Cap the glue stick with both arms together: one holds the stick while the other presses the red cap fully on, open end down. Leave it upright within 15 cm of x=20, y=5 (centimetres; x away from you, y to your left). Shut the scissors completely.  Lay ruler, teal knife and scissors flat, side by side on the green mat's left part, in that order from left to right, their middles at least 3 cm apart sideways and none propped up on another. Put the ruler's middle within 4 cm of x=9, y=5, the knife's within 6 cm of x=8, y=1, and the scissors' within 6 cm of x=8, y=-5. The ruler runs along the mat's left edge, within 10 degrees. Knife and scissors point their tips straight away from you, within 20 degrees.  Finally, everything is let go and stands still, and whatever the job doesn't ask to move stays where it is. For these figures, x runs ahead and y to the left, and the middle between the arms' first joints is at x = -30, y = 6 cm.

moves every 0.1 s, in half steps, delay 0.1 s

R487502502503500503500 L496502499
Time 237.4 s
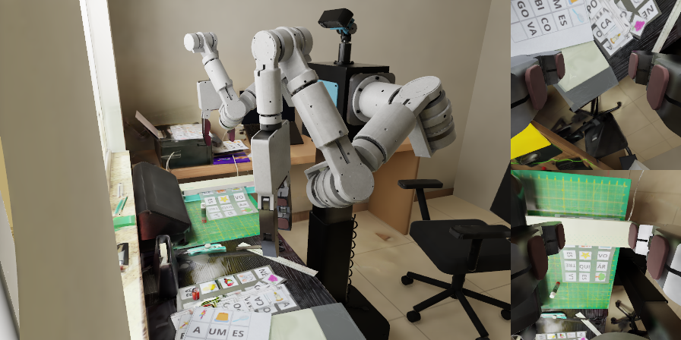C520 R456612660504600505593494536101e477570619 L512614443508600504537494593102e548570426

R473504499505500508500 L493504502499502502500
R441508498513500517500 L485508499497506501500e518480473
R415512495518500526500e530544494 L480512497495508502500e520472467
R393514491522500533500e536566500 L474514489493508502500
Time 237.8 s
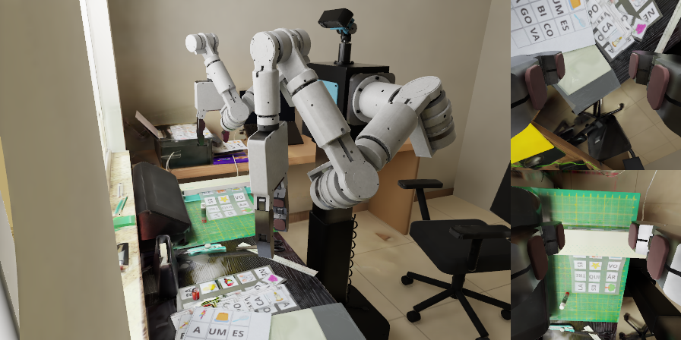C520 R443613661491599514593503535101e482575617 L509615442506600502540496592102e549569424

R375514498524502539500 L467518492492512504500
R374516491524502540500 L458524493492514505500
R375518487523502542500e554598528 L450530492492516505500
R375520480520498545500e548612556 L448532492494518506490e497500501
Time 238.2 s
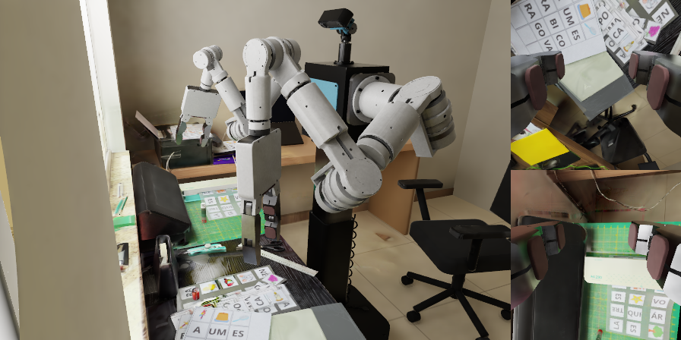C520 R415614660461586532590528535101e494592620 L499620439502600495549503587102e550568423

R373518488521498548500 L447534494494520506490
R380520480518494551500 L449536494497518508496
R384522475515490552500e560620624 L449540499503518510493
R406520466511482553500e559614653 L451542499507518511490
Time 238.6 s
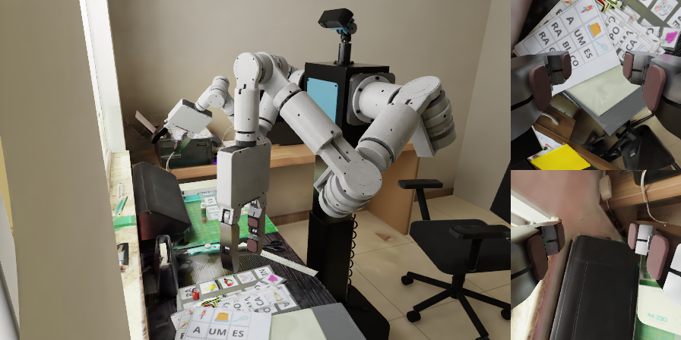C520 R387615655429559539570557542101e507615637 L487627438494600494561508579082e552570422

R423512461510476555500 L454544503510518514493
R460510439505470551500 L459546507515516516500
R489508419503464544500 L464548511519514518491
R512502407495458537493 L474542514521510518486
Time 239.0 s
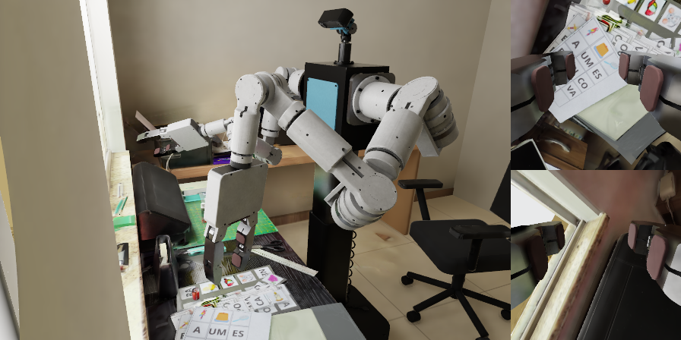C520 R376614640405524520531577555101e520631672 L477636438482598505569509572061e560577418

R525498394490452533493 L480540514522508516500
R535500396489448524496 L484538515524506517500
R540506395488446515494 L488540517524506517493
R535494396487442506496e289316700 L489536517523504519489
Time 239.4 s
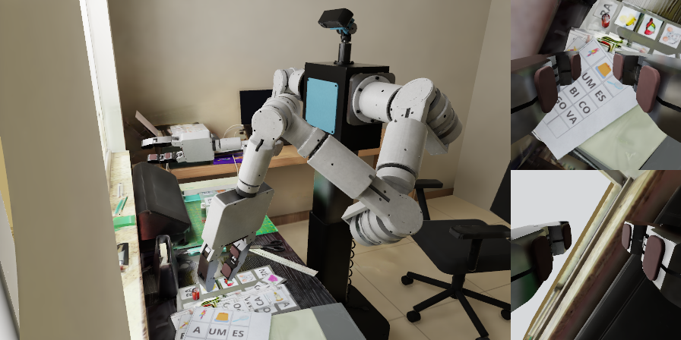C520 R384613615402504481494587550089e515623709 L472644441469592523572507569046e573588416

R534494395486442497495e346326644 L491534518523502519500
R526490405487448489500 L493534519524502517509e554560522
R526498405485450477495 L493534521524502517500e550560527
R521494418488456468489e436362547 L494532523526502518507
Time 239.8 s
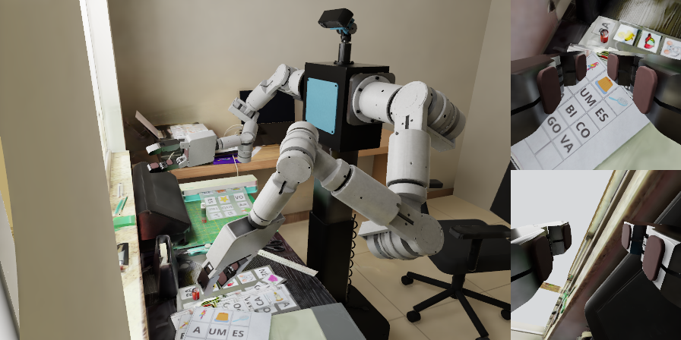C520 R395613590420509440486594532077e489592735 L470649444456582538573507568048e586600419

R519496428489462460500 L494532521526500518500
R523494442491466454500 L494532521523498519500
R523496459492472452494 L496530522523500519500
R532496475495476449491 L497530525526500518507
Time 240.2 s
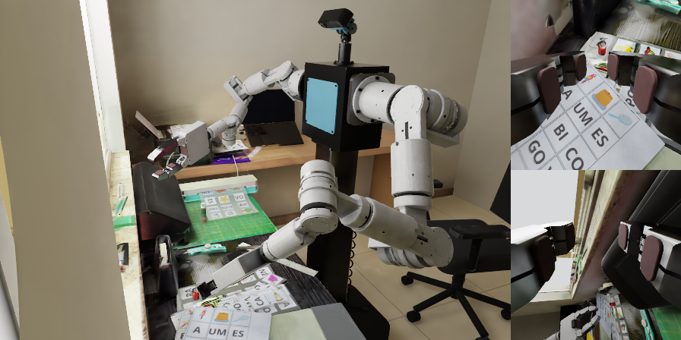C520 R403616576447529420513596526069e481567741 L468655448446566551573507568047e595610425

R540500489498476446495e464362500 L496528522526498518500
R547498513500478447495 L496528524525496520500
R554512534504482446495 L496528524523496519500
R563510548506484447494 L496526524523498519506
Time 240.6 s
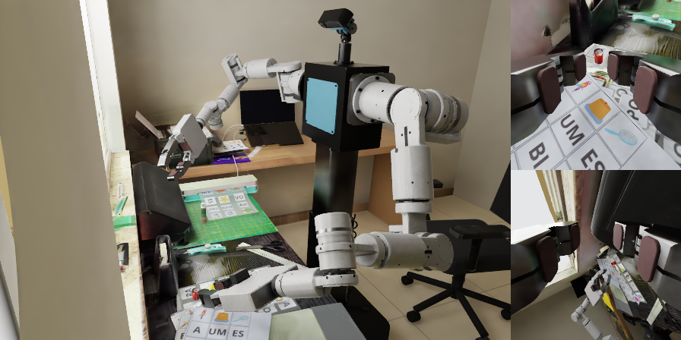C520 R418620578478546414548582531058e476545742 L467661451436548560571506570046e600617433

R571516557505486444500 L494524521524496517500
R571540562506490447494 L495520519521496514500
R573562563508494450491 L493516519517498512500
R576576555506498449500 L487512519510498508505
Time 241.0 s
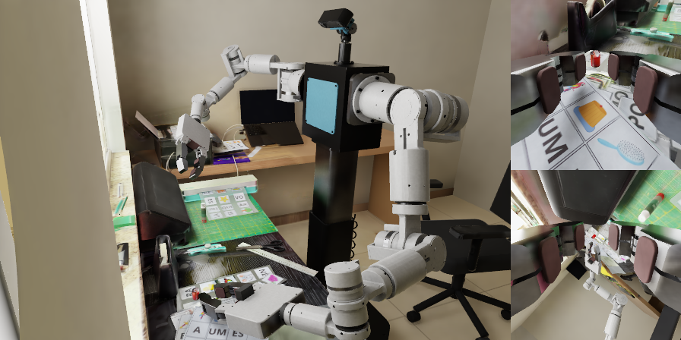C520 R436629591507553416573554541046e476540741 L466666455430532564569505572045e601621439

R574584548504500446500 L484508522
R551602525503512446500 L486504521
R525618503501524445500 L490500516
R499606485497528454500 L495500509
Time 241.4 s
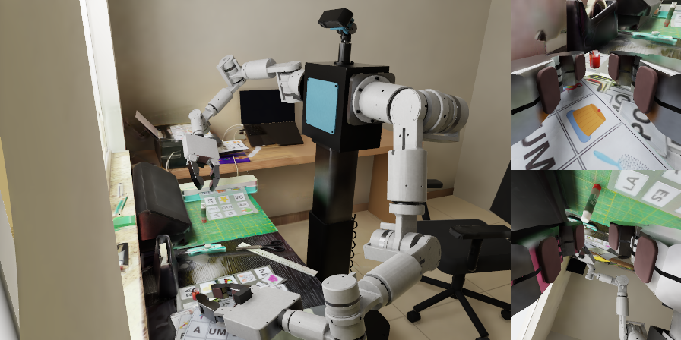C520 R449651597522549416591520536046e475553739 L464667457429530564568504573042e599622441

R477590475496530463500 L498498506502502501507
R473554480496522475500 L498498506
R481534487497516486500 L498498506
R486512493498508495500 L498498506
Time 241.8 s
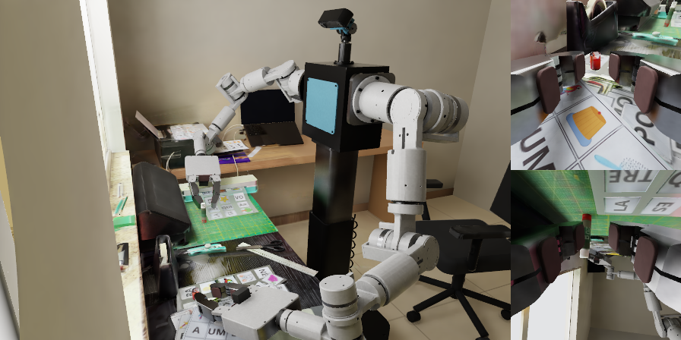C520 R446664594518543412598502520046e476570737 L463667457430529565569504573042e598622441

R491500497 L499498504500500500506
R491496497
R488496498
R488496498
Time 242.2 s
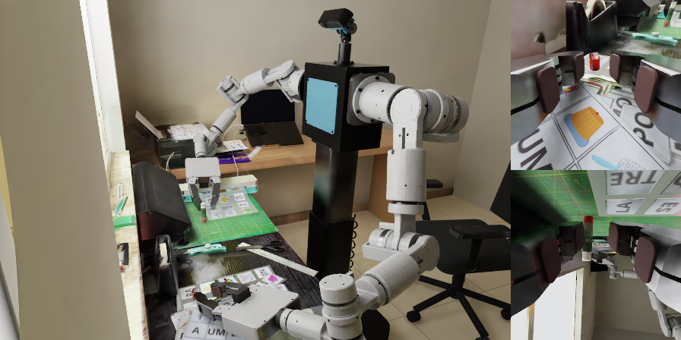C520 R447665593518543411598501520046e477572736 L463667457430529565569504573043e598622441

R488496498
R492498499
R496498501
hold
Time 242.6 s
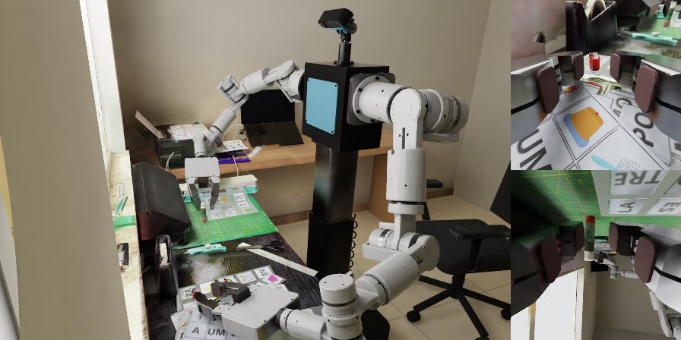C520 R446665593517543411598501520046e477572736 L463667457430529565569504573044e598622441

hold
L500500500500500500506
hold
hold
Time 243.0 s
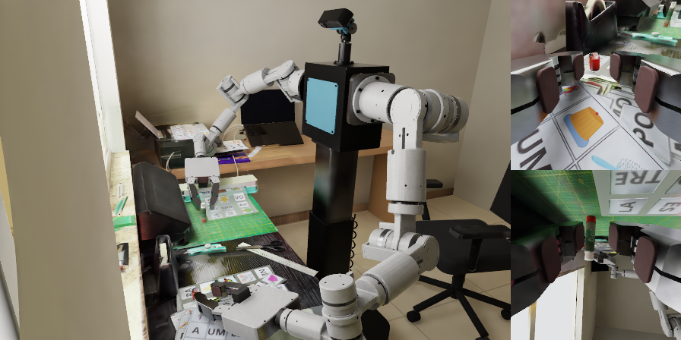C520 R446665593517543411598501520046e477572736 L463667457430529565569504573045e598622441

hold
L500500500500500500507
hold
hold
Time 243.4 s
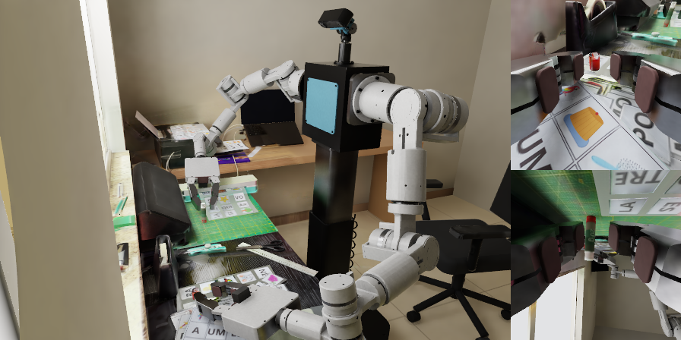C520 R446665593517543411598501520046e477572736 L463667457430529565569504573047e598622441

hold
hold
L500500500500500500505
hold
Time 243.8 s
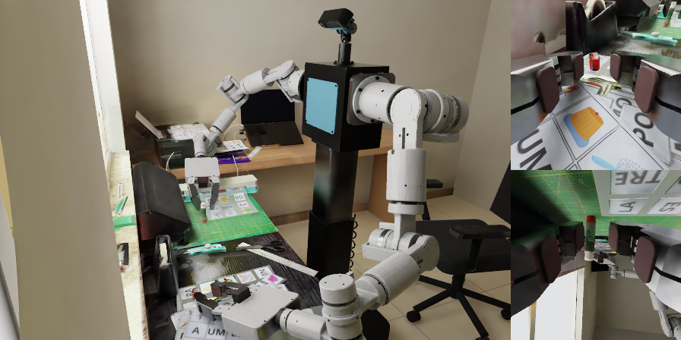C520 R446665593517543411598501520046e477572736 L463667457430529565569504573049e598622441

hold
hold
L500500500500500500505
hold
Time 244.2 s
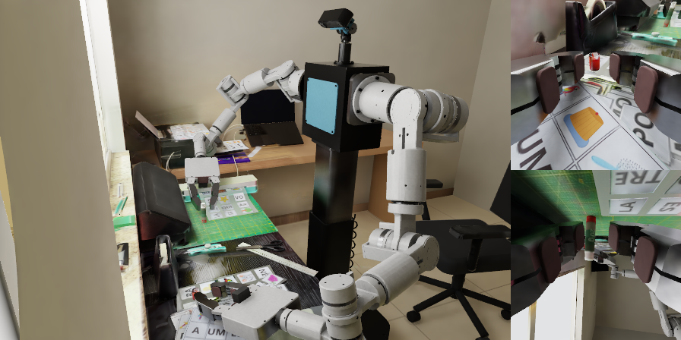C520 R446665593517543411598501520046e477572736 L463667457430529565569504573049e598622441

hold
hold
L500500500500500500505
L500500500500500500505
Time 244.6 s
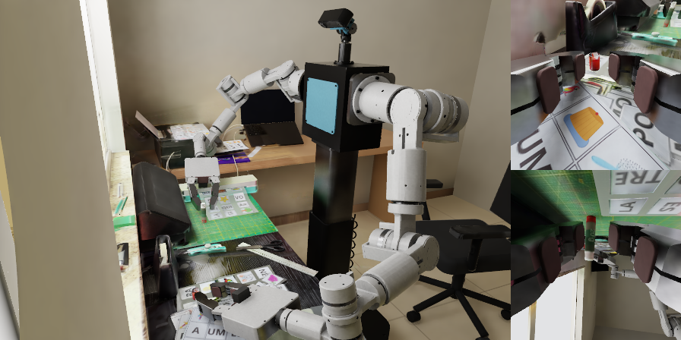C520 R446665593517543411598501520046e477572736 L463667457430529565569504573049e598622441

hold
hold
hold
hold
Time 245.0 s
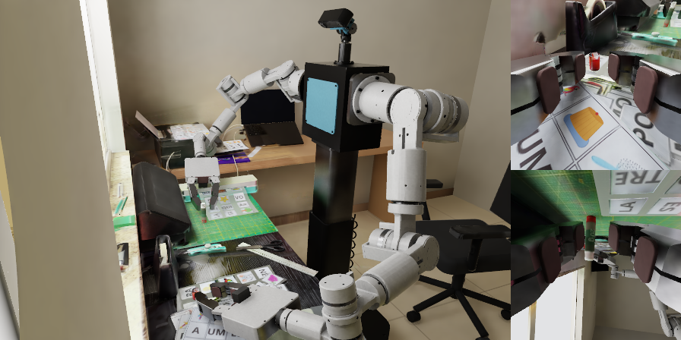C520 R446665593517543411598501520046e477572736 L463667457430529565569504573049e598622441

hold
hold
hold
L500500500500500500506
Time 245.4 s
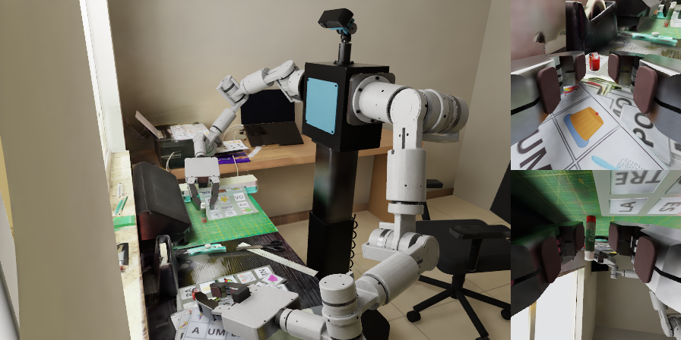C520 R446665593517543411598501520046e477572736 L463667457430529565569504573047e598622441

hold
hold
hold
hold
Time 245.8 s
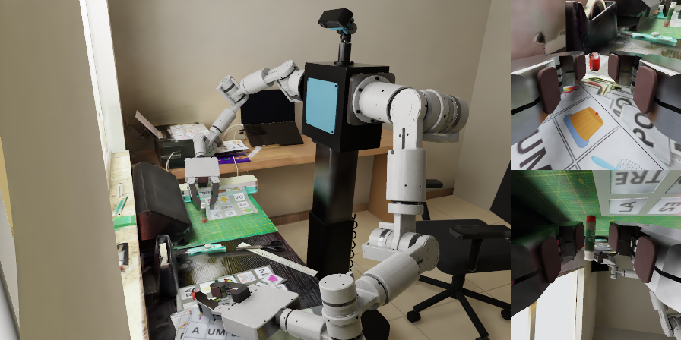C520 R446665593517543411598501520046e477572736 L463667458430529565569504573045e598622441

hold
hold
hold
hold
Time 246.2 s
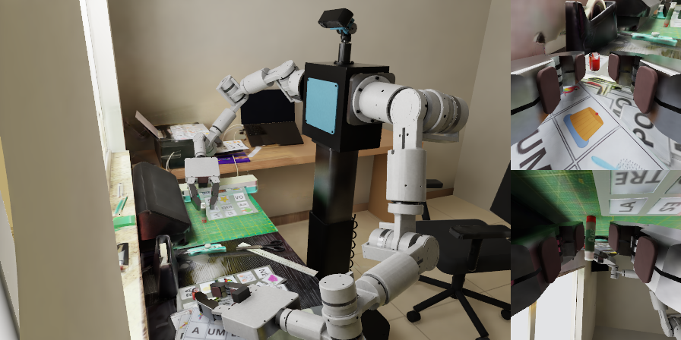C520 R446665593517543411598501520046e477572736 L463667458430529565569504573044e598622441

L501500498500500500505
hold
hold
hold
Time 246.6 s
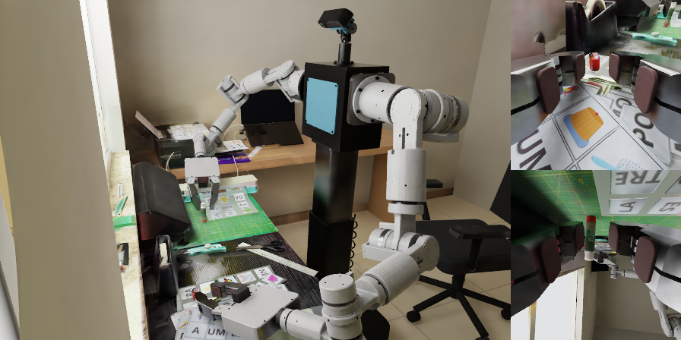C520 R446665593517543411598501520046e477572736 L463667458430529565569504573042e598622441

L500500500500500500506
hold
hold
hold
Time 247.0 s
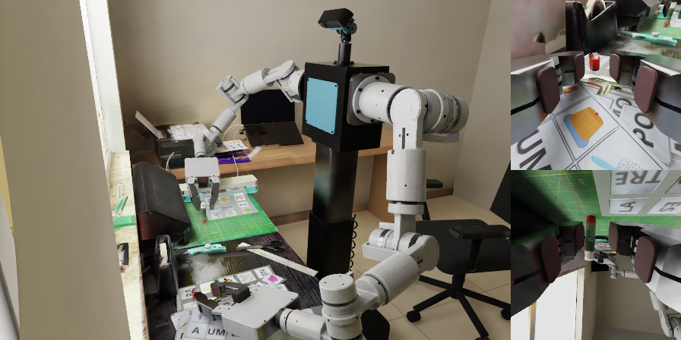C520 R446665593517543411598501520046e477572736 L463667458430529565569504573042e598622441

L500500500500500500506
hold
R497502490501502498500 L494502504
R495506483 L489504507
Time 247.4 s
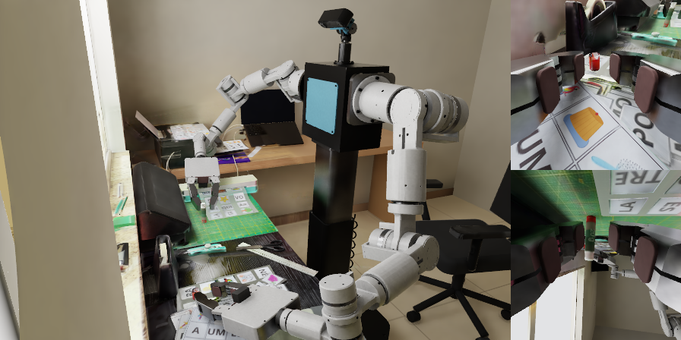C520 R445665593517543411598500519046e476573735 L463667458430529565569504573043e598622441

R495512466501502496500 L477506515
R494516451501502492500e496544471 L467510522
R501518445e503554469 L465510528
R504522448 L468510531
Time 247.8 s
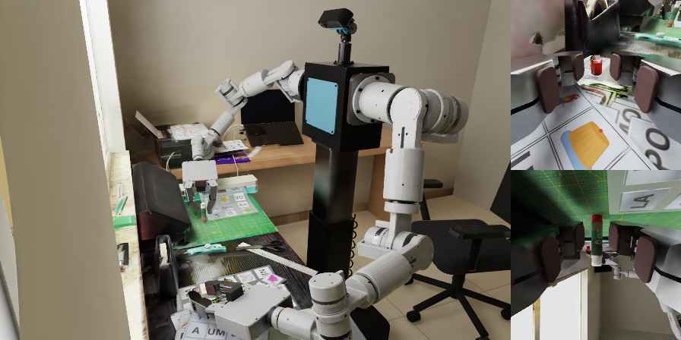C520 R444667584517542411598497517046e475578731 L457669462430529565569504573044e595622443

R507514464 L477508522
R506510479 L486506514
R504506489e510520497 L494502506
R503502497e512516502
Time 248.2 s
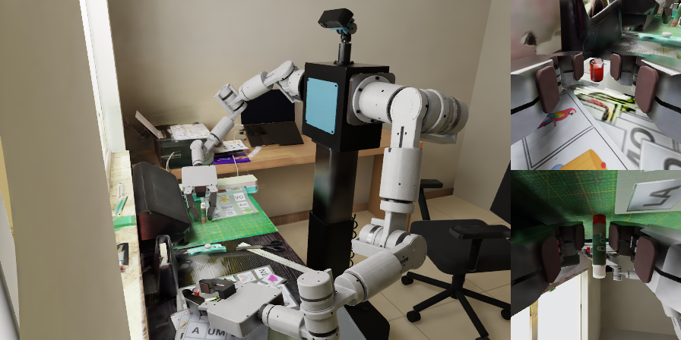C520 R445670578517543411598497517046e475583727 L454670465430529565569504573046e592623445

R500498500500502500478 L500500500500500500479
R500500500500500500478 L500500500500500500484
L500500500500500500505
hold
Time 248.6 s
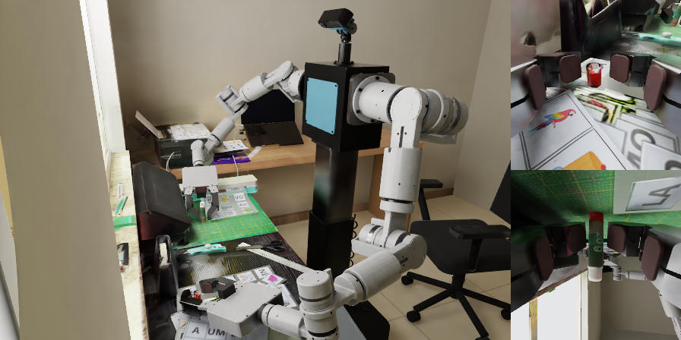C520 R445670579517543411598496517024e476584728 L454670465430529565569504573021e592623445

hold
hold
hold
hold
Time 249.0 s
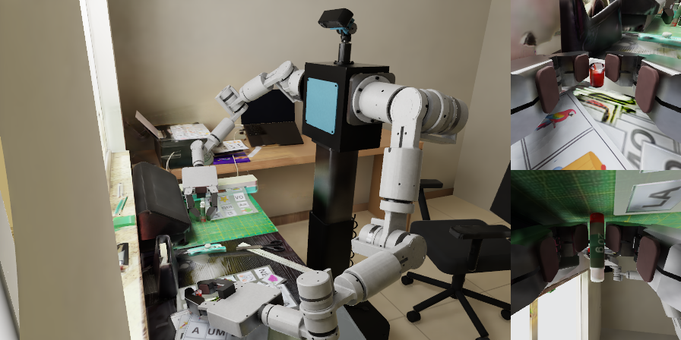C520 R445670579517543411598496517024e476584728 L454670465430529565569504573024e592623445

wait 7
R500488500 L500488500
R500474500 L500474500
R500468500 L500470500
R497470501e514504516 L500472500
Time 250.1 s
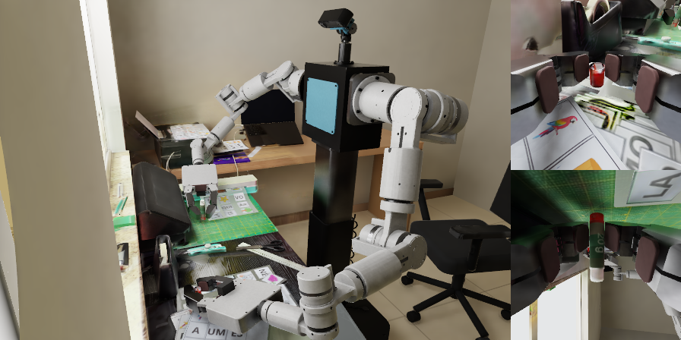C520 R445666578517542411598496517024e476583729 L453666466430529565569504573024e593623445

R500484500e514512509 L500484500
R498496499 L500496500
hold
hold
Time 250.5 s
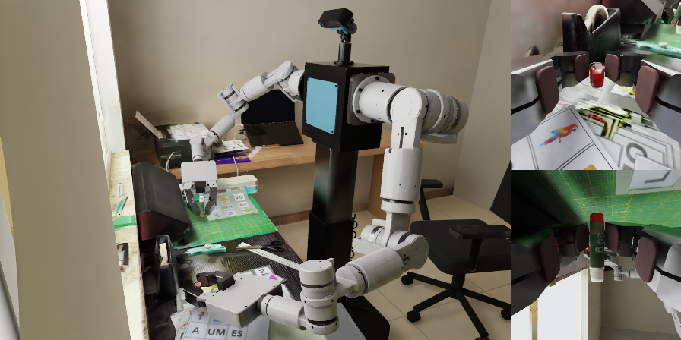C520 R445664578517542411598497517024e477583730 L453664466430529565569504573024e593623444

hold
R503496497 L504490508508500495500
R505492491 L505480517516500491500
R514480479500496500500 L511458536534500482500
R519472471 L514436550551502472500
R526464458499494502500e490500486 L516426561557504461500
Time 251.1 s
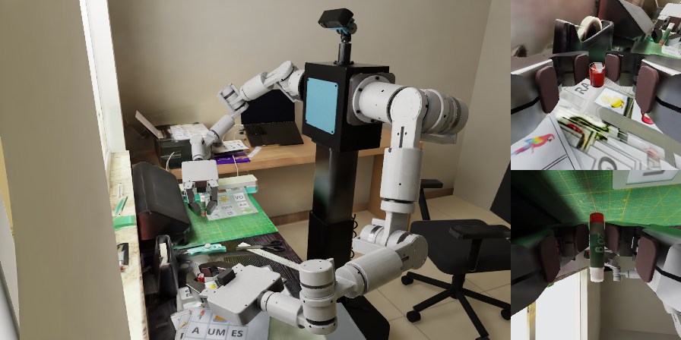C520 R447661575518543411598496518024e476582729 L456656473434522572568476570024e592622444

R534454448499490502500e483500477 L517418570562506457500
R534446440500490500500 L518424574562508452500
R535444438500490500500 L513426575560510447500
R539444438499488502500 L513430577559510443500
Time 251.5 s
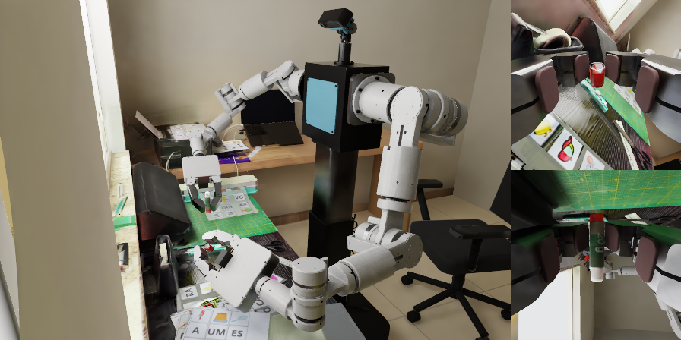C520 R455651563524543413597496525024e472581724 L460639488443508582551425543024e588622444

R539444438499488502500 L512436579558508440500
R536446441499490502500 L511444581556508439500
R534450446498490499500 L509450580554508439500
R529458455498492499500 L507456581553508436500
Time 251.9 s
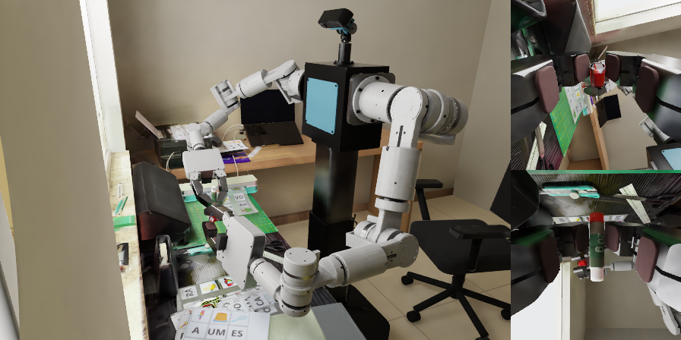C520 R463640551531543415594497533024e466578716 L461627505449496586508400500024e589625449

R525464460499494502500 L507458586555508437500e521530554
R515478476 L506462585555506437500e530534564
R509486486500496500500 L504464584555504437500
R505494493 L504470584555506437500
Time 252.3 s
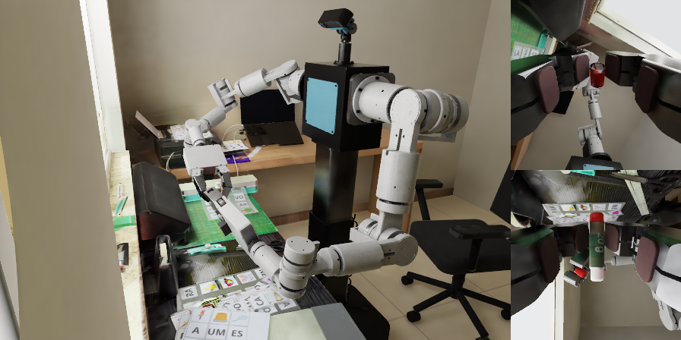C520 R467635546534543416593497536024e464576711 L462618522448486584460417461024e595630460

R499498496 L504472589557506437500
L504474584558506440500
L506476585557506442500
L503480575553506449500
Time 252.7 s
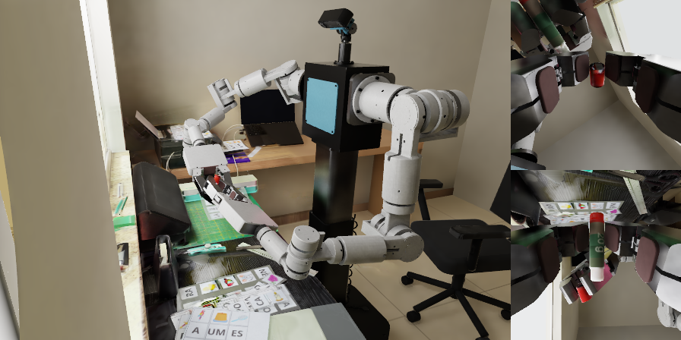C520 R467635545534543416593497537024e463576710 L462612540442475578429468437024e604635473

L503486569549506454500
L503506539526502475500
L505524517506500496500
L499516504
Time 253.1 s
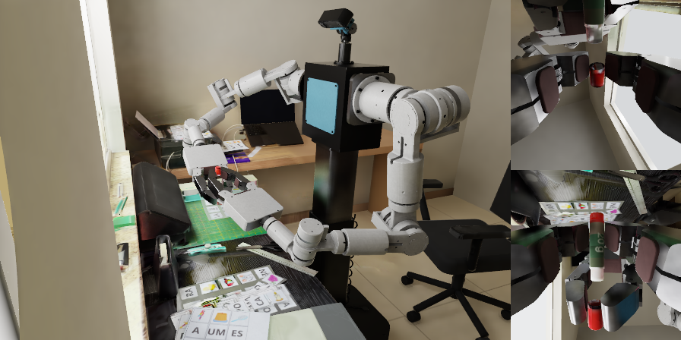C520 R467635545534543416593497537024e463576710 L463612550439471573424496435024e611636481

L498504499
hold
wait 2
L502504501
L504510499
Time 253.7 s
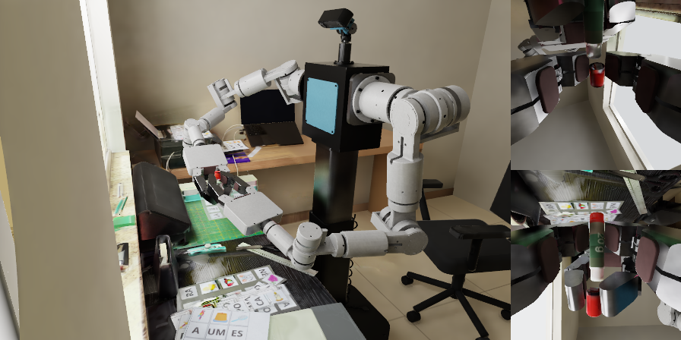C520 R467635545534543416593497537024e463576710 L463614550439471574424497435024e611637482

L504512499
L504510499
L504506501
hold
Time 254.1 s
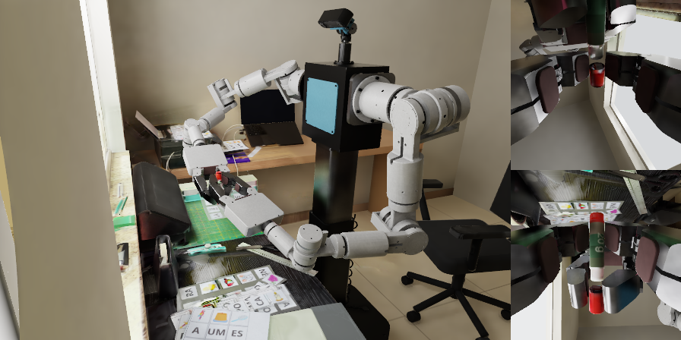C520 R467635545534543416593497537024e463576710 L463615550439471574424496435024e611637482

hold
hold
L499504502
L499508502
L499510502
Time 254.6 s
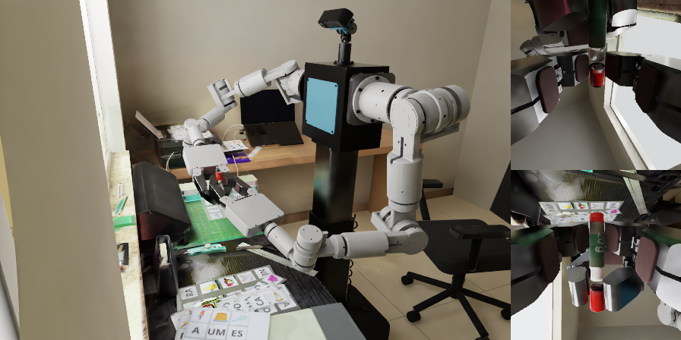C520 R467635545534543416593497537024e463576710 L464616551439471574424496435024e611637483

L499510504
L499506504
hold
hold
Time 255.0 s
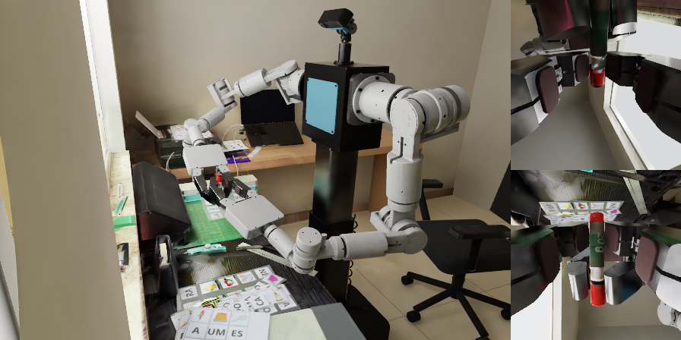C520 R467635545534543416593497537024e463576710 L463618551439471573424496435024e611637483

hold
L499506497
L499514496
L499522497
L498526499
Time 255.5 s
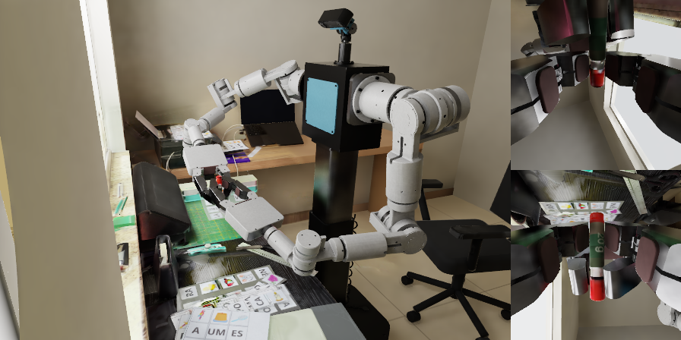C520 R467635545534543416593497537024e463576710 L463621551439471574424496435024e610637483

L500524500
L500522500
L498512499
L498504499
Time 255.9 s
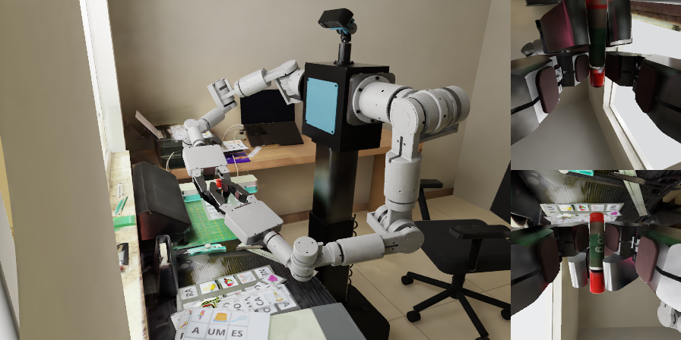C520 R466636546534544417593497537024e463576710 L463623551439470573424497435024e609637484

hold
hold
hold
L500502500499500502524
L500502500499500502524
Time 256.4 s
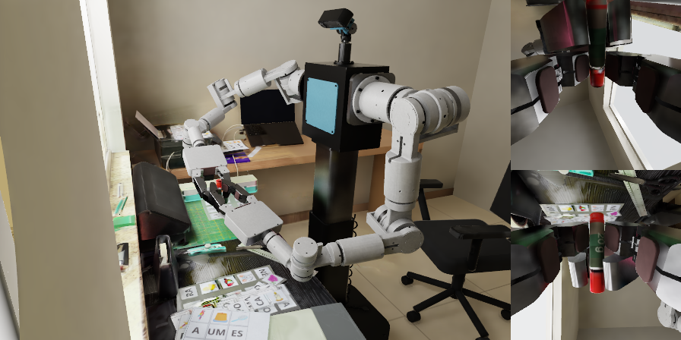C520 R466636546534544417593497537024e463576710 L463623550439470573424497435039e609637484

L500500500500500500509
hold
L510500489
L519500477
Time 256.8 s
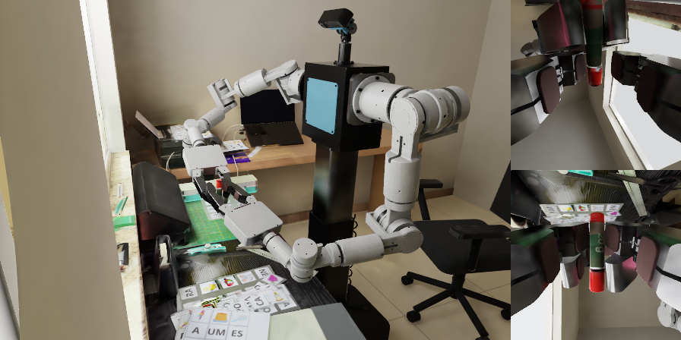C520 R466636546534543417593497537024e463576710 L464622550439470573424496435048e610636483

L537496452
L554492428
R499504504 L542508426482504498500
R495510509500502500500 L523526436465510496500
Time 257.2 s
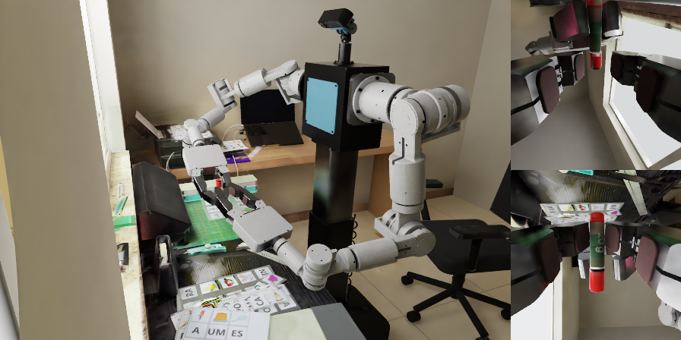C520 R466635545534543417593497536024e463576711 L473624538440474576423495437048e613635473

R489520517500504500500 L502532452453520500500
R485528524500504500500 L486540469444526503500
R477538534498506499500 L480538478443532511512
R472548541498508499500 L484536479445536516512
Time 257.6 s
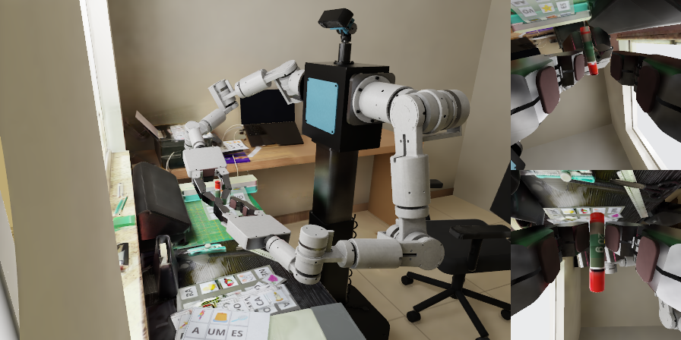C520 R464640550532542415594498534024e466579714 L472631530455505589414471458056e601627450

R468558548500508500500 L488534481448538520500
R467558550498508499500 L491528484451538525505
R464560553499510497500 L500530487449540528511
R466562554501510498500 L507528492451540531509
